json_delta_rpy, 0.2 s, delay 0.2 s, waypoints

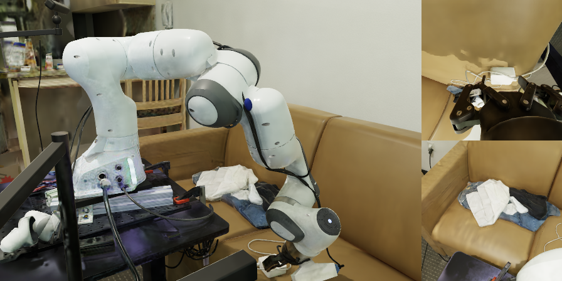R 417 -233 36, 12 57 -81, -98 20 0, 89. Camera -272 -900 752, 51 80 -30, 84 -54 0

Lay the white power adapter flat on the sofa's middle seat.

{"arm": {"position": {"x": -14.9, "y": -47.8, "z": 78.5}, "rotation": {"roll": 0.3, "pitch": 0.3, "yaw": 0.2}, "grip": 0.99}}
